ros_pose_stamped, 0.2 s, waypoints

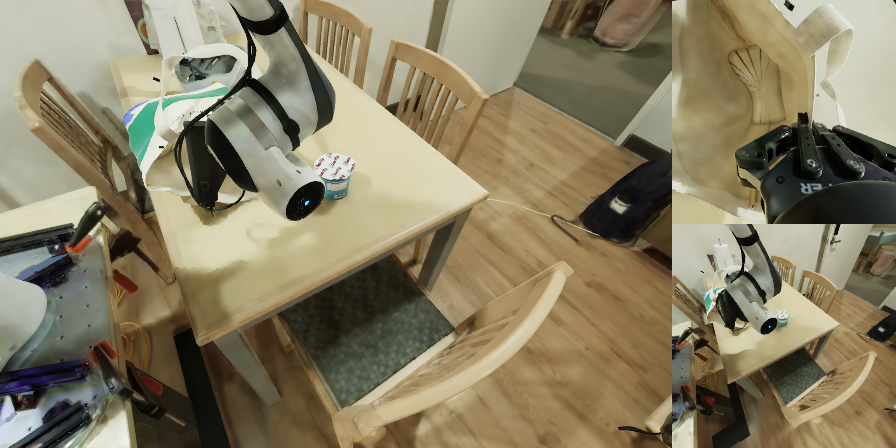R 425 204 220, -14 98 -13, 21 16 96, 4. Camera 354 -421 595, 31 55 -77, 87 -49 0
pose: {position: {x: 0.4251, y: 0.2044, z: 0.2197}, orientation: {x: -0.035, y: -0.752, z: -0.646, w: 0.121}}
gripper: {position: 0.0039}

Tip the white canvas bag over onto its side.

pose: {position: {x: 0.4234, y: 0.2040, z: 0.2216}, orientation: {x: -0.036, y: -0.753, z: -0.645, w: 0.122}}
gripper: {position: 0.0359}
